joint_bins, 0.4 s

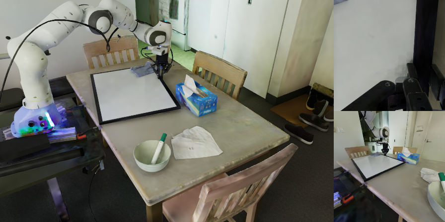R joints 10 59 2 -67 2 121 112, 719 160 39, -10 4 -99, 97 -22 -10, 20. Camera -48 -1231 822, 42 72 -55, 86 -51 0

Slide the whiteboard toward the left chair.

140 127 131 128 123 130 126 0
